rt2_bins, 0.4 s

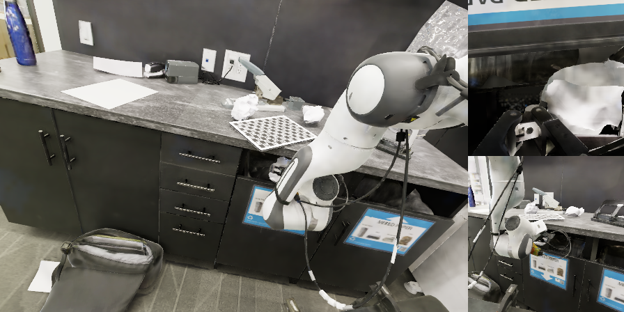R 699 -44 -125, 85 -15 -51, 23 97 11, 61. Camera 35 370 368, 81 -25 -53, -18 -97 19

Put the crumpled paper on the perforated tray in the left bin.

0 143 121 125 125 120 127 192
